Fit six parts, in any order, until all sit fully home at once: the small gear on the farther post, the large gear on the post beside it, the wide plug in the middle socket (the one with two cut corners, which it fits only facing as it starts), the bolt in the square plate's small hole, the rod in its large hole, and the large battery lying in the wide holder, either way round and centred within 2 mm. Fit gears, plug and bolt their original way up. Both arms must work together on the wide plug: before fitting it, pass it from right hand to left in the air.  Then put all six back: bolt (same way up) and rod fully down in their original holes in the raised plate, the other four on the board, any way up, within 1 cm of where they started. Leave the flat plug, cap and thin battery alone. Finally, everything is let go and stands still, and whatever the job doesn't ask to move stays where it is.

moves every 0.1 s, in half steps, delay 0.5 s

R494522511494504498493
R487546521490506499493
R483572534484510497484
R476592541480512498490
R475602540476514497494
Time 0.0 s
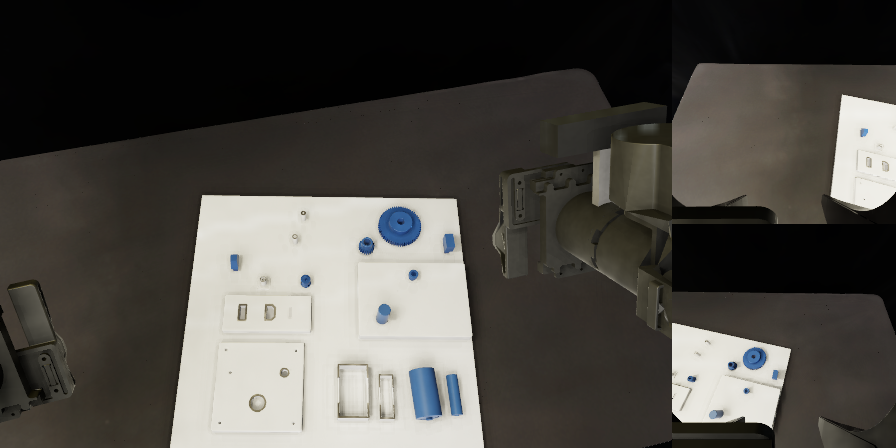C562 R552632320483568571597501522072 L427633286479569570596502527073

R475602538478516497494
R476600536478518497485
R477596539480518498500
R483566528486514498500
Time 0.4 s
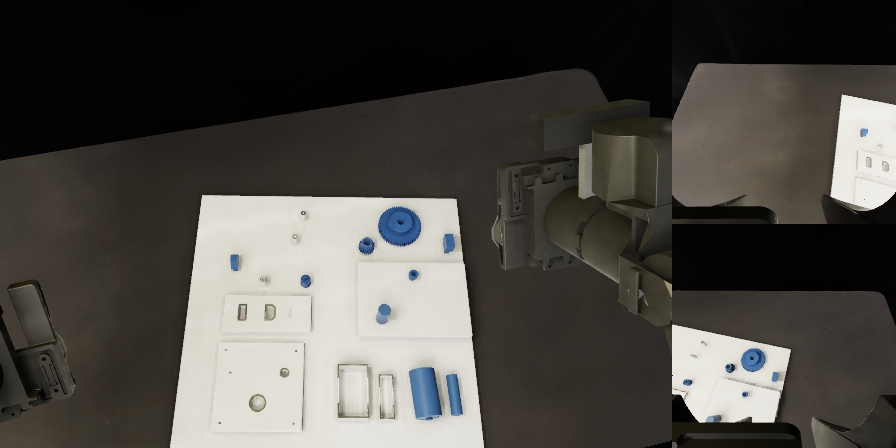C562 R550638324485572568598501520047 L427633286479568570596502527073

R482558530490514499488
R481550532492512499490
R480556536492512499500
R483560528488510498500
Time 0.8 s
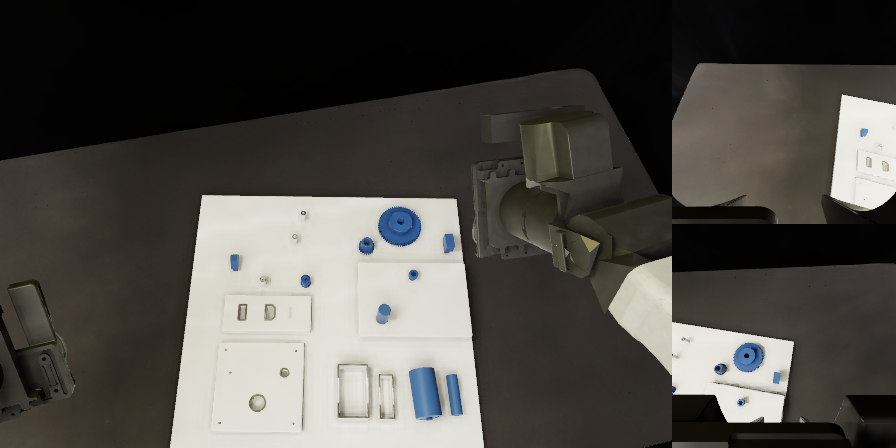C562 R547655330492581558599501513041 L427633286479568570596502527073

R486550517490508497500
R487540515492506498500
R489534513496506499500
R491534514496504499500
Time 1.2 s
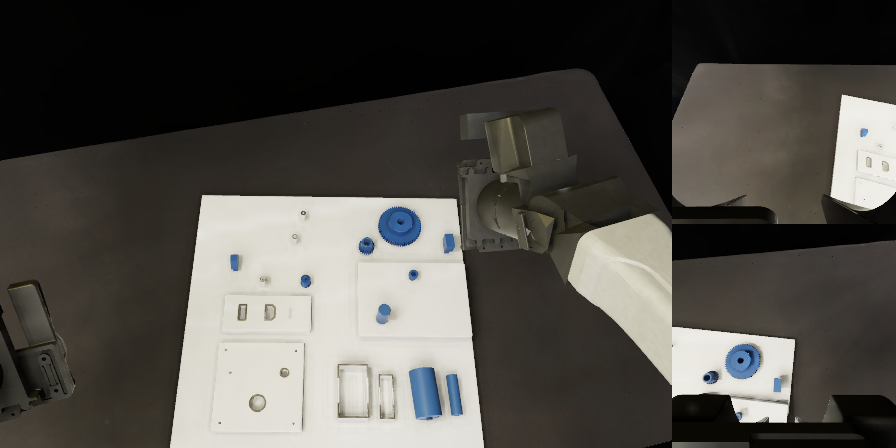C562 R545660334494583556600501509031 L427633286479568570596502527073

R492536512494504498500
R492536512494504498500
R492534512494504498500
R493534510494504498500
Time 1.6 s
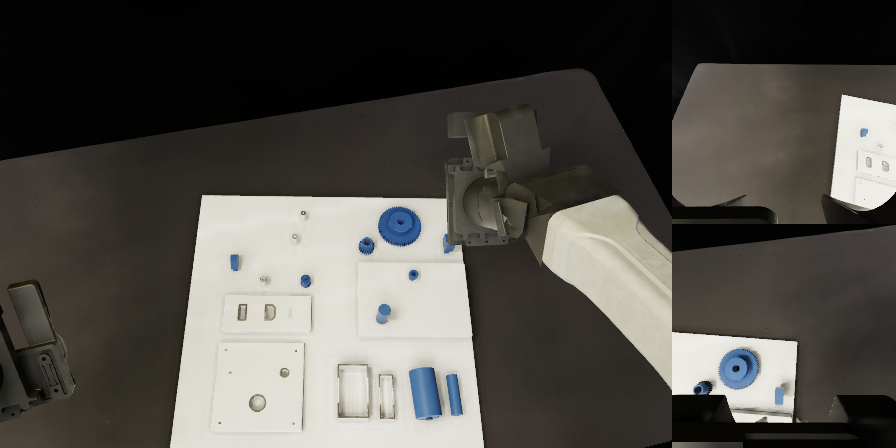C562 R544666337496584553600501506029 L427633286479568570596502527073

R495530509496504499500
R496528505
R497524501
R496524499494504498500
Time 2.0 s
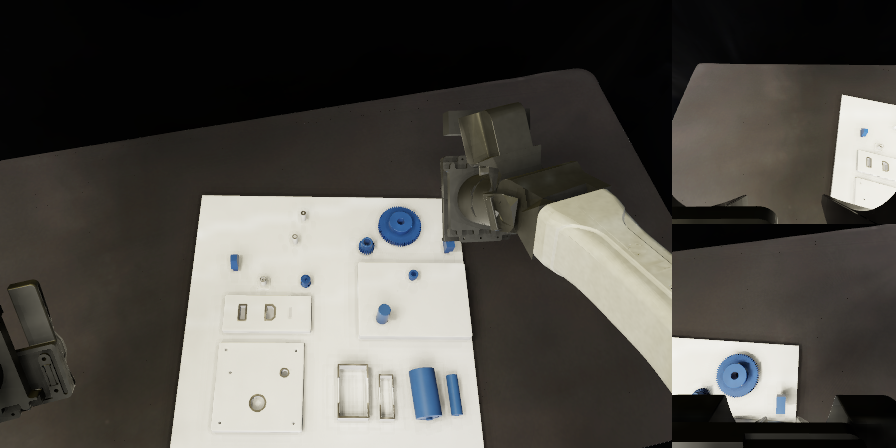C562 R543668339496585553600501506029 L427632286479568570596502527073

R499524497494504498500
R499524497494502498500
R497522495494502498500
R497514497
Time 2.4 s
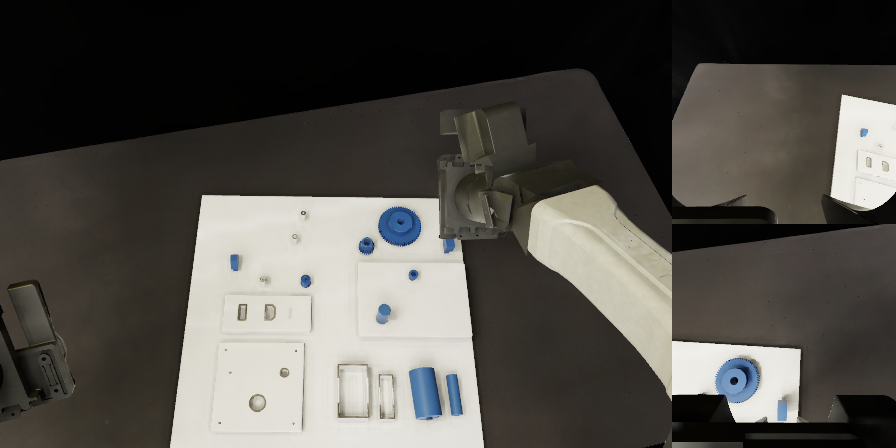C562 R543669340496585553600501505029 L427632286479568570596502527073

R497506497
hold
hold
hold
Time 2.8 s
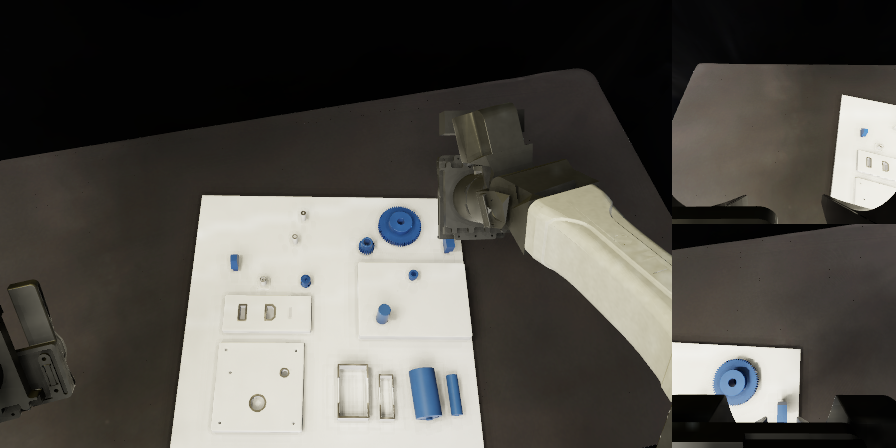C562 R543671340497586551600501504029 L427632286479568570596502527073

hold
R501512504
R501522509
R501524509
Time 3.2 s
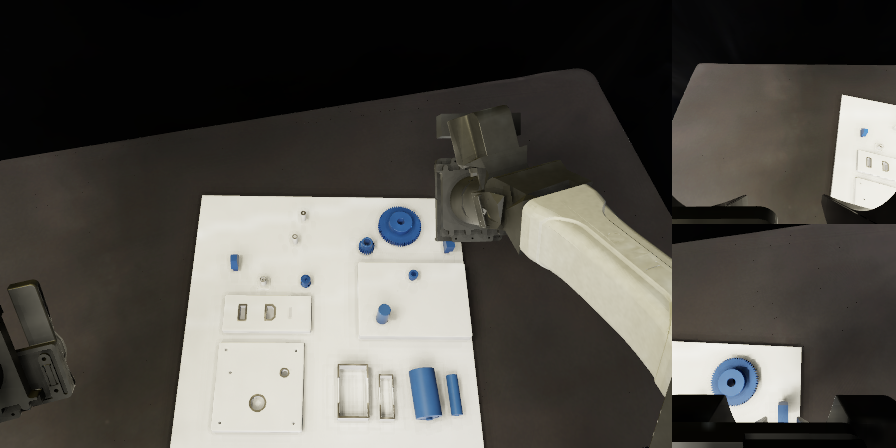C562 R543672340498586551600501504029 L427632286479568570596502527073

R501524509
R503522509
R503522509
R504524508
R505522504
R506520502
R507522498
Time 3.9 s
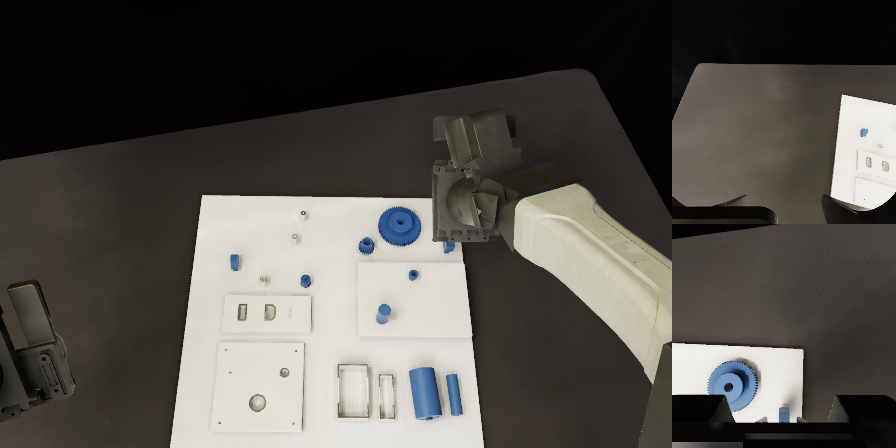C562 R542675341498586551600501504029 L427632286479568570596502527073

R508520496
R508520494
R509520490
R510520488
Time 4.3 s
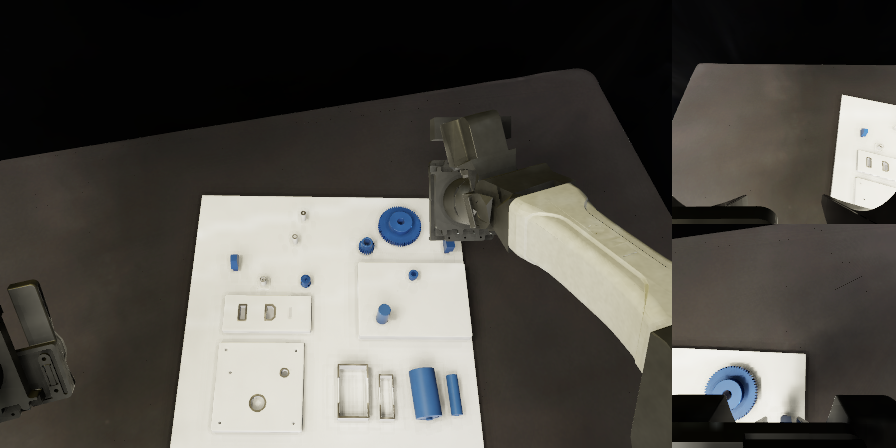C562 R542677343497586551600501504029 L427632286479568570596502527073

R510520488
R510520488
R510518488
R507514492
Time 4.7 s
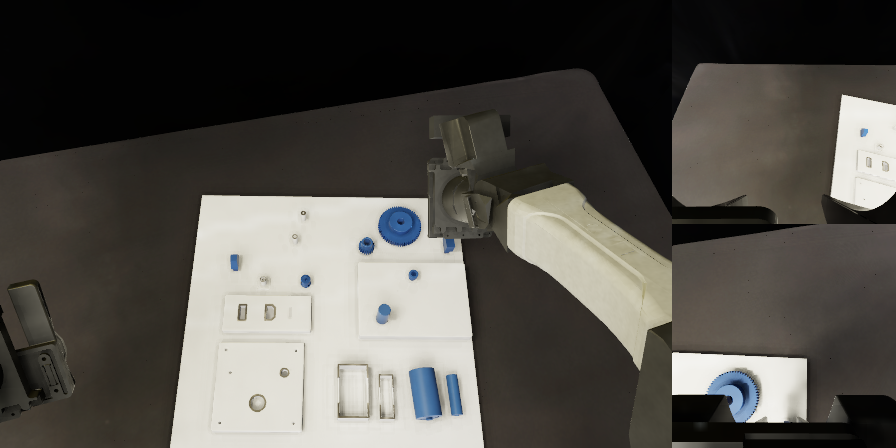C562 R541677344497585553600501504029 L427632286479568570596502527073

R504506495
hold
hold
hold
hold
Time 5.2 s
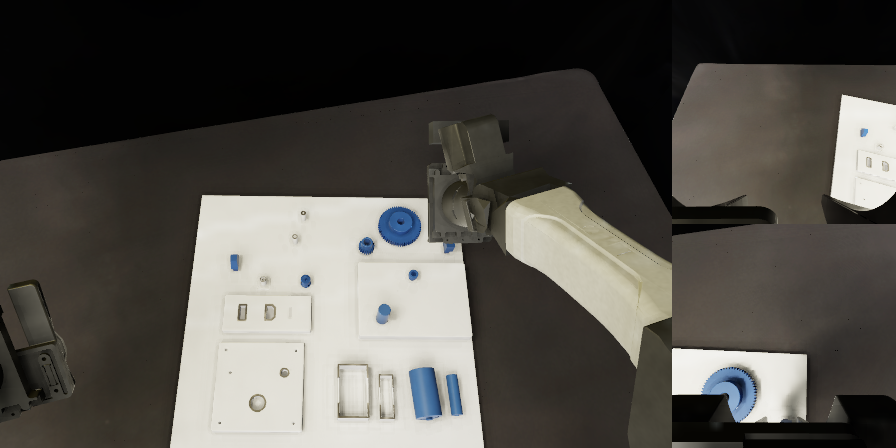C562 R542679342498586551600501504029 L427632286479568570596502527073

R500498500500500500471
R500498500500500500471
R500498500500500500485
R500498500500500500492
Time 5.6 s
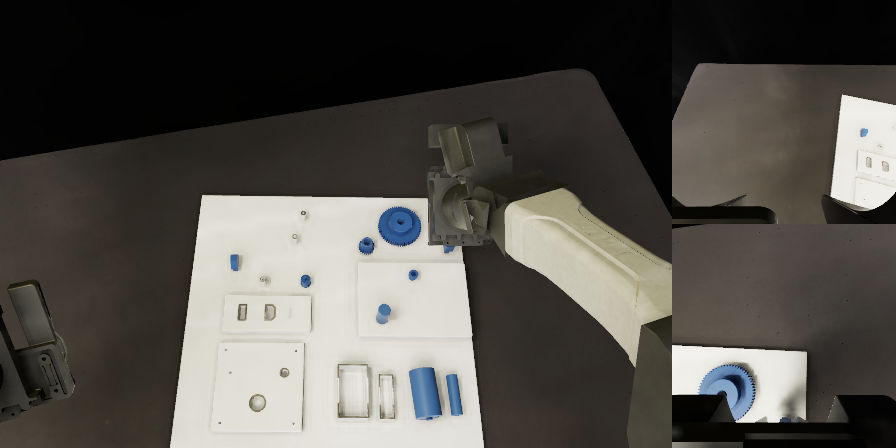C562 R542680342498586551600500504029 L427632286479568570596502527073

R500498500500500500492
R500498500500500500492
R500496500 L524510503509508499500
R500494500 L550518508518518497500
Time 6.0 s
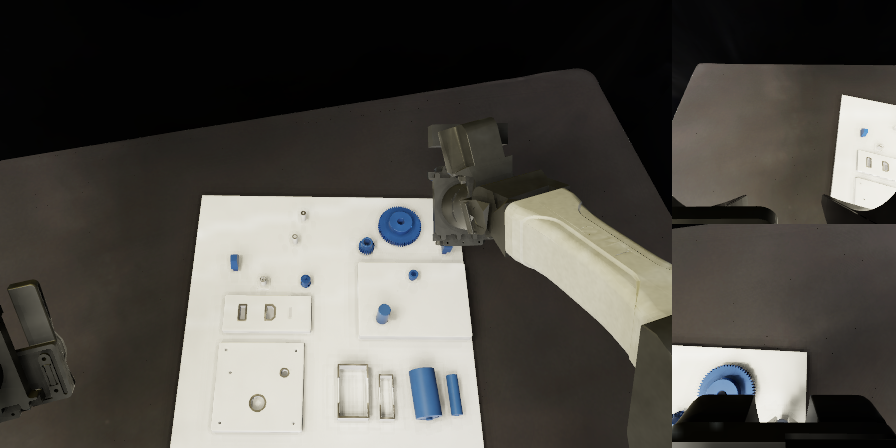C562 R542680342498586551600500504009 L427632286479568570596502527073

R500486500 L576532512524528497489
R500478500 L592540515527532494489
R500478500 L568532517523526495500
R500466500 L567528521525524495496
R500452500 L572526525529526495492
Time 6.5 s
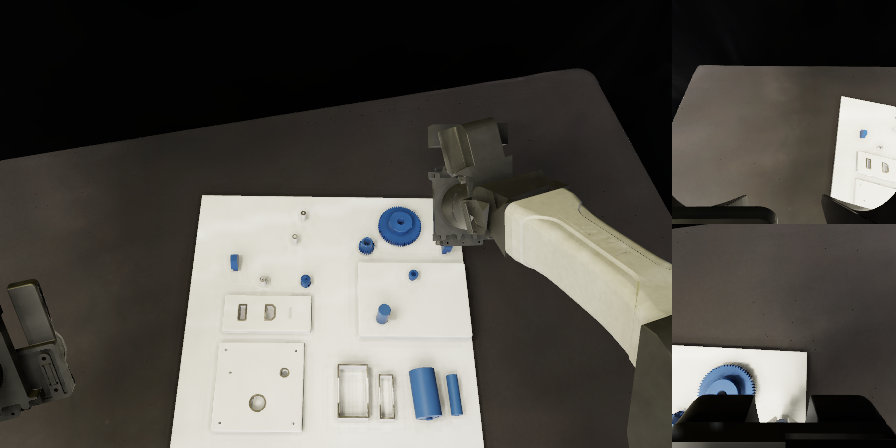C562 R542680342498586551600500504009 L429632287480565573597502525073

R499450502 L565526519523524495500
R499430502 L570528516523526493496
R498414499 L574526519530526493491
R499418497 L567524515525522493500
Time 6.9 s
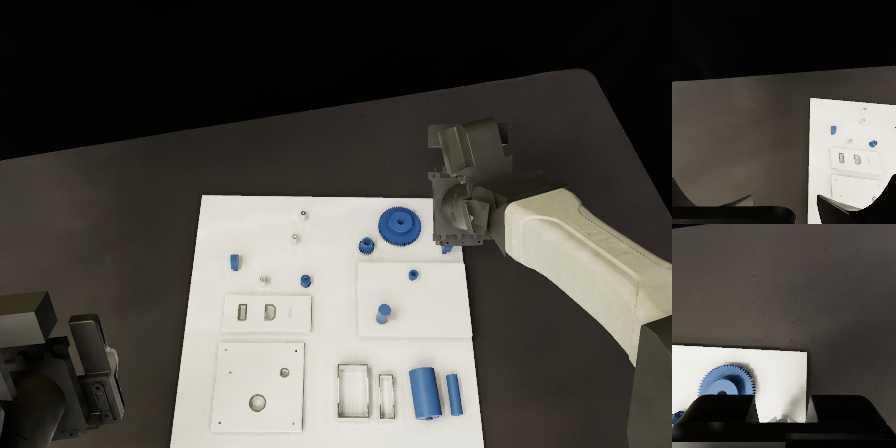C562 R542680342498586550600500504009 L442638288494555583600499509053

R473418485504508501492 L567524513523522493495
R450424472502516501492 L563518518525522493493
R440432464502520501492 L565520514525522493500
R425438459502524501492 L567526509523524495496
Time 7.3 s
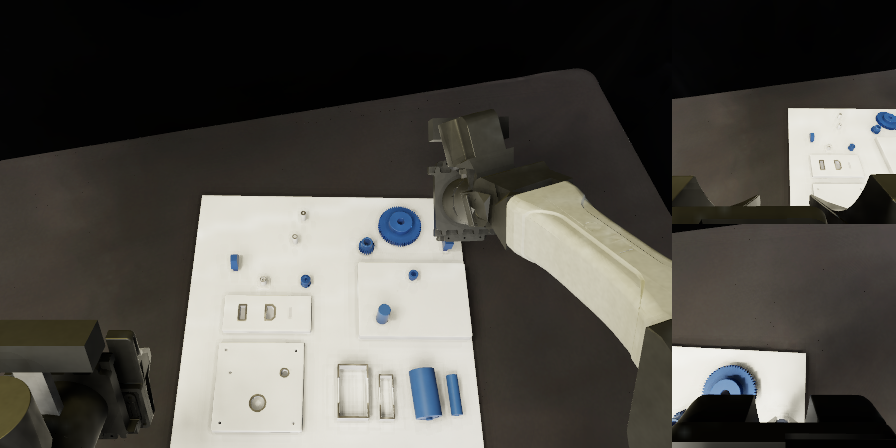C562 R542676342498587549600500504009 L451641290504545589600497497045

R425446457502530501492 L564524510523524495493
R429450459503534499492 L566526511523524495500
R453460470503530499492 L549526509516518495500
R453470470501530498492 L551532510516518497493
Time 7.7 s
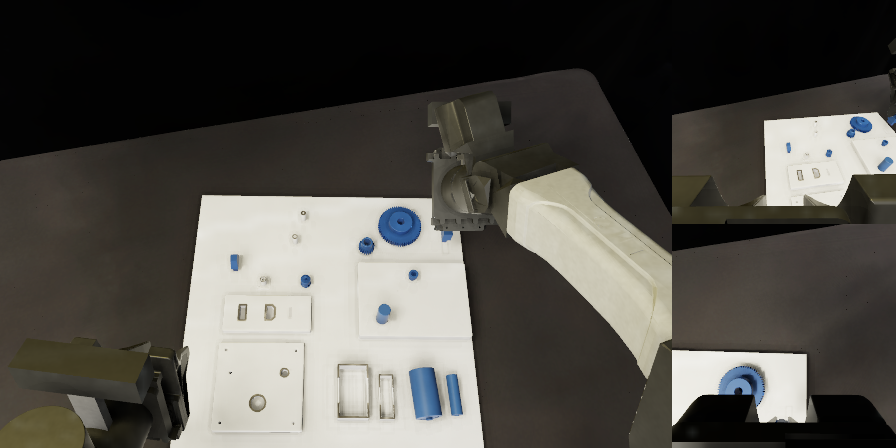C562 R535669340500587550600500501009 L462645292517534593598497483038

R452482466497532497492 L555532513518520497493
R439484462495536494492 L565538514518524497500
R450490465495528494492 L550534508513518498500
R450490461495528494492 L539526515511514499500
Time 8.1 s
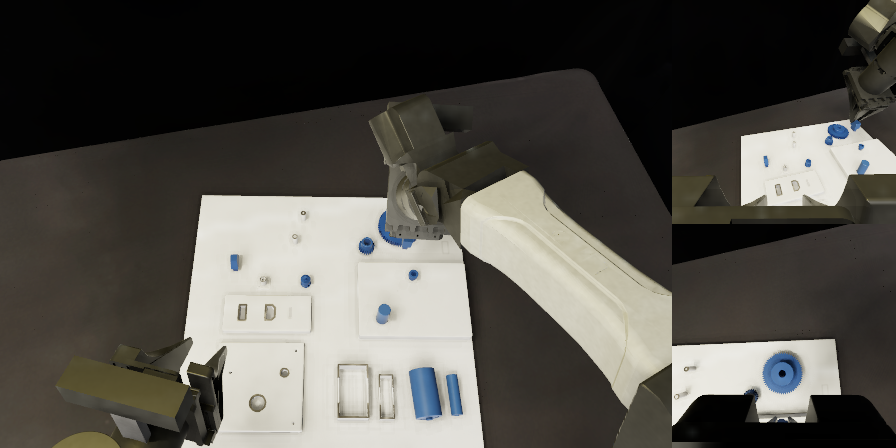C562 R522663335503585552600502491009 L471647293527523594596497473032

R460490462495530494491 L533518521511510499500
R457486465497530495492 L533524523508508501500
R457486465497526495492 L531526520506508502500
R474490469498520493492 L520512515506506502500
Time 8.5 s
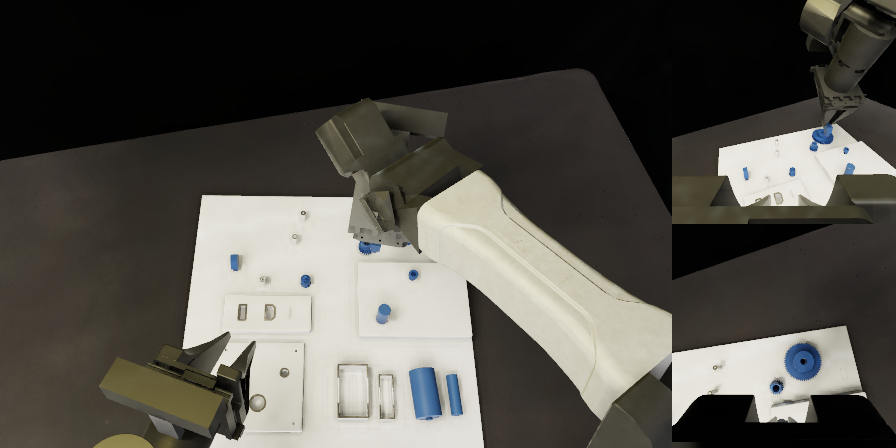C562 R511661331508586551598502481009 L478651296536516592593498464027

R485492474498520493492 L514506517506504502500
R492492479498518493492 L513504519
R487492481498516493492 L515508519
R485492481500512494492 L514512517
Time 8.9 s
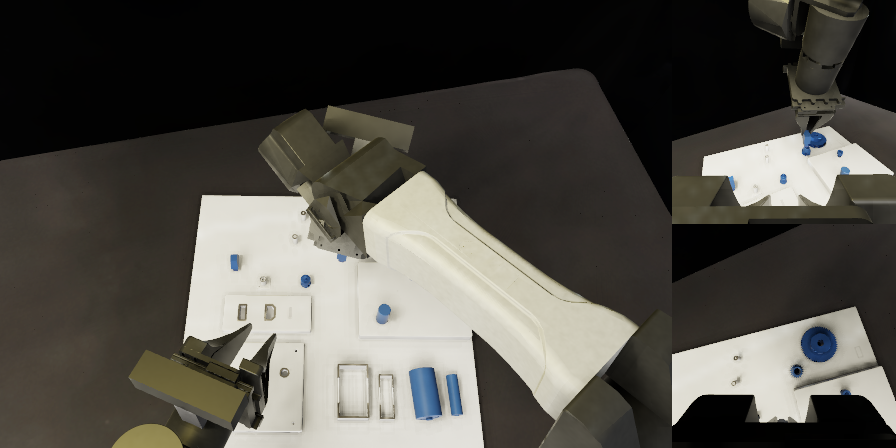C562 R503660328513586549596502471009 L482654299539513591592498461027

R486492479500510494491 L513514512
R490492480500510494492 L511514512
R488490484499510496492 L511516512
R488492486499510496492 L511516512
